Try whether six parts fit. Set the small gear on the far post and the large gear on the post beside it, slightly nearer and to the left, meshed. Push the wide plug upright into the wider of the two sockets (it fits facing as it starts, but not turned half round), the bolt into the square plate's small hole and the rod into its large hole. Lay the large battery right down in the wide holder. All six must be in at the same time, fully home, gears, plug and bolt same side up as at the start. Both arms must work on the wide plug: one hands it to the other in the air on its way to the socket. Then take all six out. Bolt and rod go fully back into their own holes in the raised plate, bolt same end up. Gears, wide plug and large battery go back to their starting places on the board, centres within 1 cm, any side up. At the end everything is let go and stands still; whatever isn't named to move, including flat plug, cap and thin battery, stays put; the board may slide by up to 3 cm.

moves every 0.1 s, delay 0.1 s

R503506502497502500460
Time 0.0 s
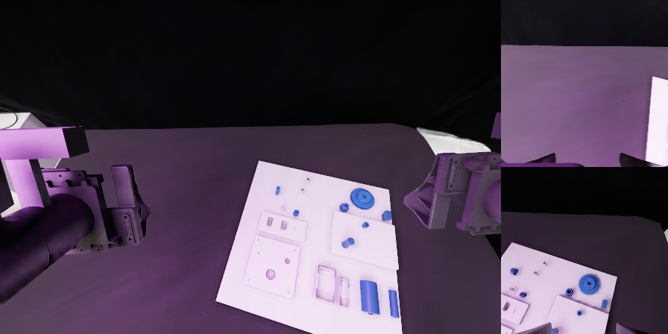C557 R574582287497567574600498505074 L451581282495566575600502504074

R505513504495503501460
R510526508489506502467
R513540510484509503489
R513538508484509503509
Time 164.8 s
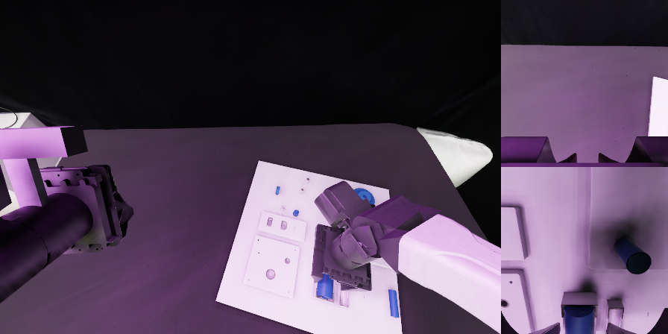C557 R542632259501600499597499474054 L450581282495567574600502504025

R495497502
R494497502
R494497502
R495497503
R496497503
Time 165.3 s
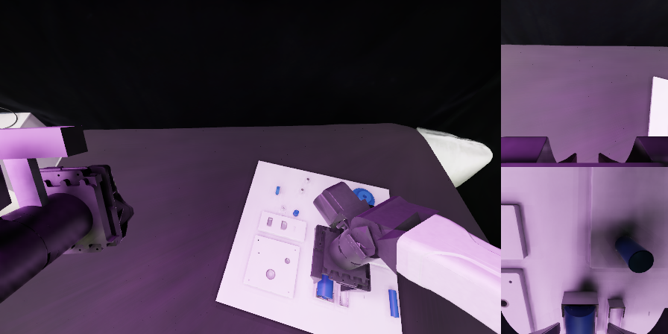C557 R542632259501600499596499474054 L450581282495567574600502504025

R497497504
R498497504
R498497504
R498498503
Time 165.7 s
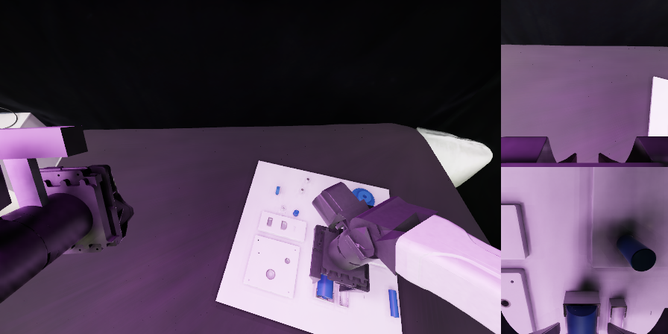C557 R541632259501600499596499473054 L450581282495567574600502504025

R499498502
R499498502
hold
hold
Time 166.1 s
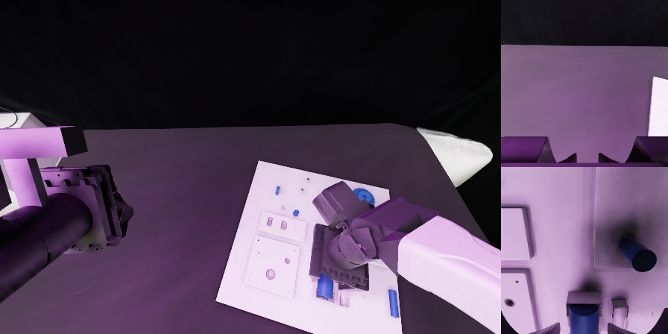C557 R541631260500600501596500473054 L450581282495567574600502504025

hold
hold
R500500500500500500460
R501500500500500500460
R500500500500500500460
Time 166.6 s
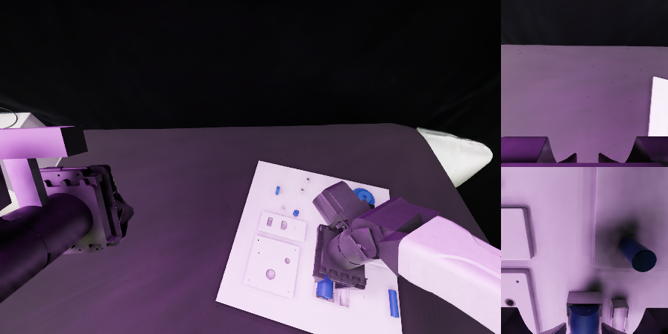C557 R541631260500600501596500473029 L450581282495567574600502504025

R500500500500500500472
R500500500500500500473
R500500500500500500473
R500493501502500501490
R499486502505500502490
R499479503507500504490
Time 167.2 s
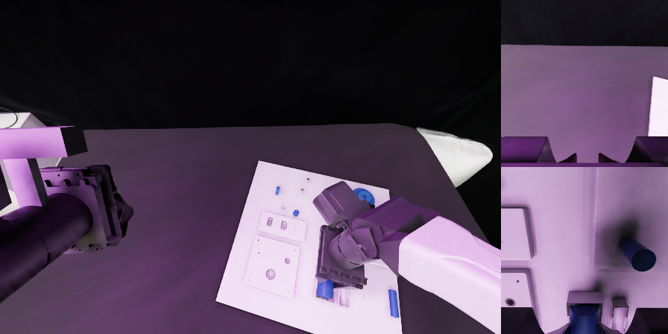C557 R541630260499600502596501473029 L450581282495567574600502504025

R499475503509500504490
R504476502509500503490
R508478501508500502490
R524487496506499499490
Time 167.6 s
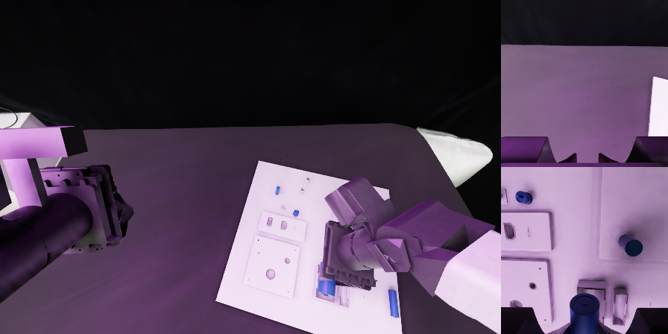C557 R540621261492599513596511474029 L450581282495567574600502504025

R538496492503498497490
R542505489500498495490
R545513487499497494490
R543516486498495494490
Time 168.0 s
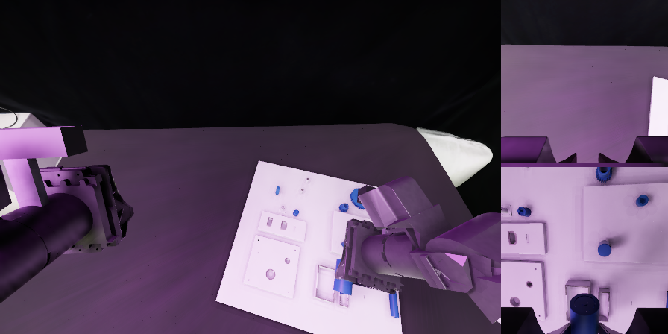C557 R549619260492598519596513473029 L450581282495567574600502504025

R542517486498494494490
R532512491499495495490
R522515492497494496490
R517518492494495496490
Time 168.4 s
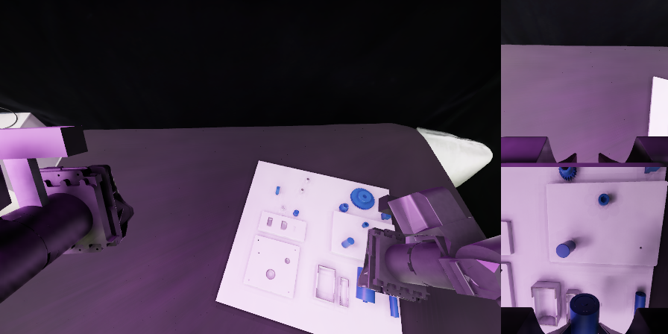C557 R558621258495598518596510476029 L450581282495567574600502504025

R516521490492496496490
R513519491493498497490
R510519489491498497490
R508518489491498497490
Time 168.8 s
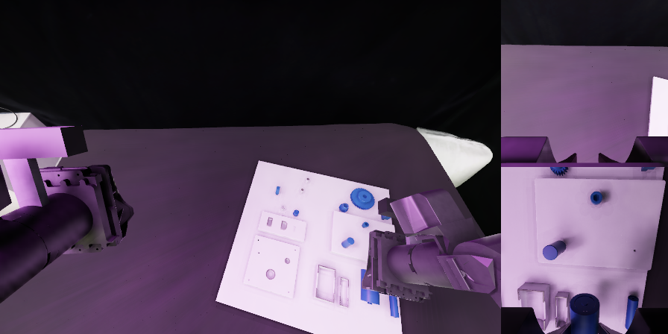C557 R561624257496599515597507477029 L450581282495567574600502504025

R507518490491499497490
R507517489491499497490
R507517489491499497490
R507517488491499497490
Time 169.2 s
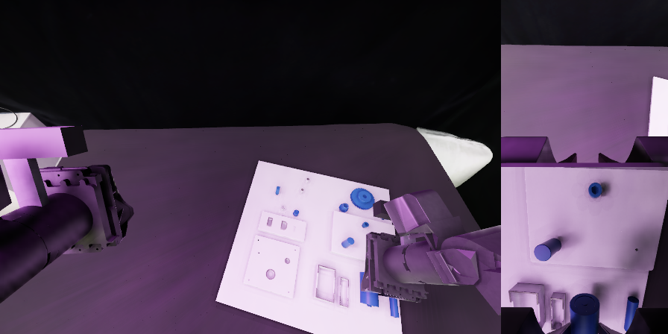C557 R561627256497599510597505478029 L450581282495567574600502504025

R507516488491499497490
R507514489492499497490
R507512490493499498490
R506511490494499498490
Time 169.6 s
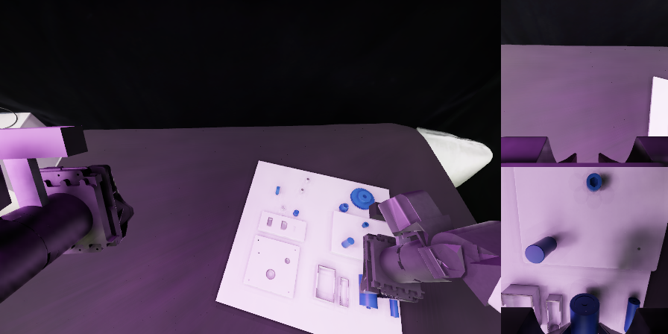C557 R561629255498600506597504478029 L450581282495567574600502504025

R506510491495499498490
R506509491495500498490
R506509491495500498490
R506509491495500498490
R505508492495499498490
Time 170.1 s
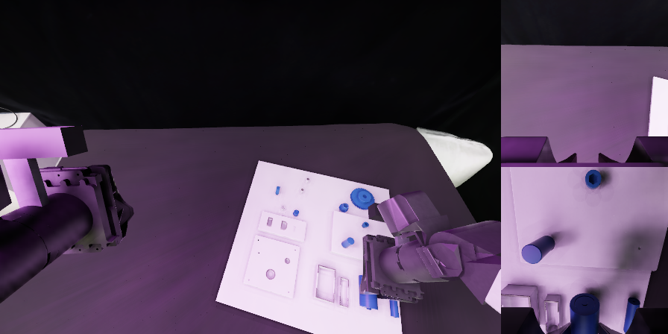C557 R562630254498600504597503478029 L450581282495567574600502504025

R504505495497499499490
R503502498
R502500499
hold
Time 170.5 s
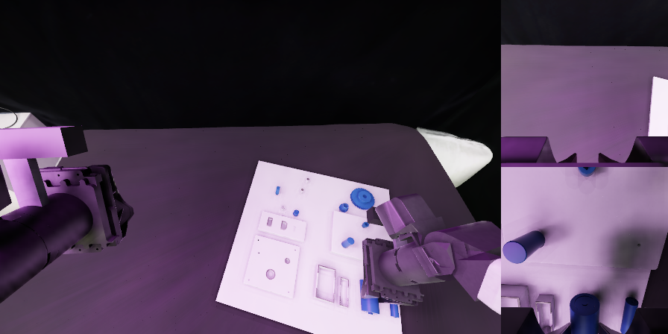C557 R563631253499600501598502478029 L450581282495567574600502504025

hold
hold
R500499500500500499519
R500498500500500499519
R500498500500500500518
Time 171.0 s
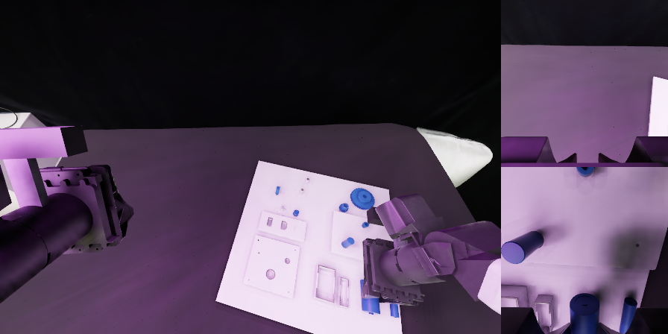C557 R563631253499600501598501478046 L450581282495567574600502504025

R500497500
R499491501502500501500
R498484503504500501500
R498472503504500501500
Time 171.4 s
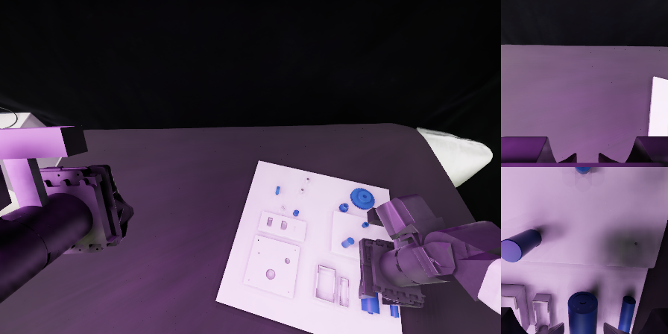C557 R563631252500600500598500478045 L450581282495567574600502504025

R498463504504500502500
R498452504503500502500
R498448500
R499455496498500501500
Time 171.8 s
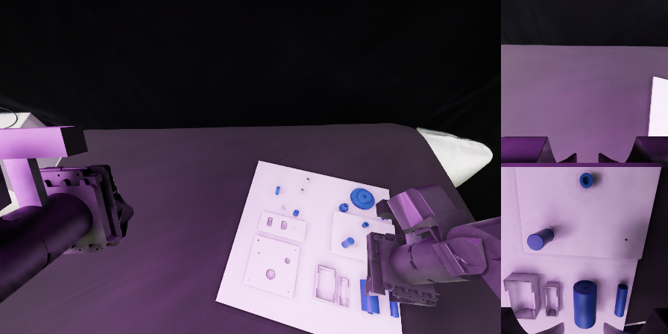C557 R563619254499600505598502479045 L450581282495567574600502504025

R500465493496500500500
R500480491496500500500
R500489492496500500500
R499495495
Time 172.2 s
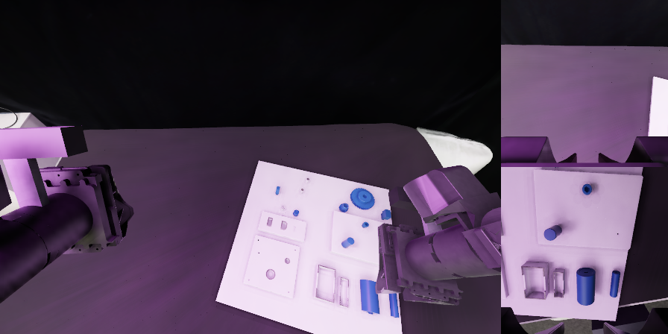C557 R563611253499600502598501478045 L450581282495567574600502504025

R498495499
R498496502
R498496503
R498497503
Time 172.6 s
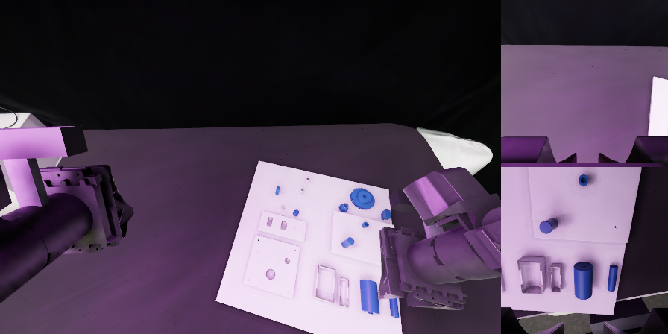C557 R563611252500600500598500478045 L450581282495567574600502504025

R498498502
R498499501
hold
hold
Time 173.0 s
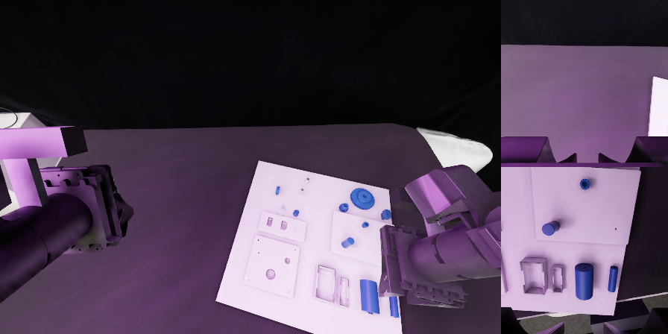C557 R563610253499600501598501478045 L450581282495567574600502504025

hold
hold
hold
hold
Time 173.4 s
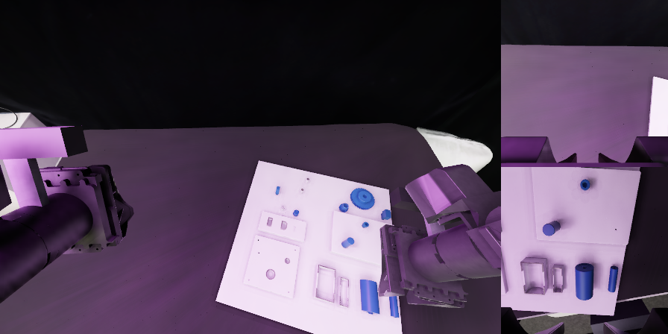C557 R563610253499600501598501478045 L450581282495567574600502504025

hold
hold
hold
hold
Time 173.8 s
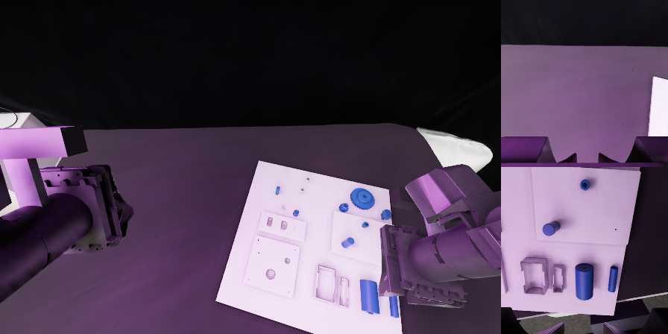C557 R563610253499600501598501478045 L450581282495567574600502504025

hold
hold
hold
hold
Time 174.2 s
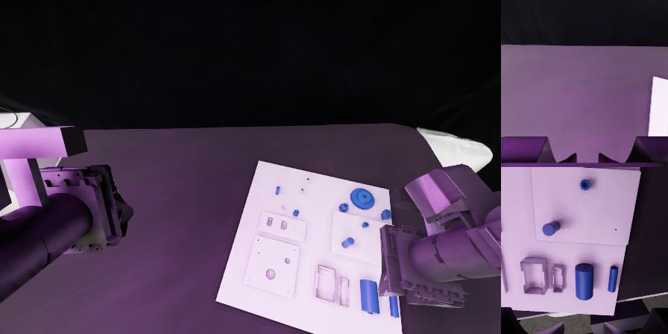C557 R563610253499600501598501478045 L450581282495567574600502504025

done
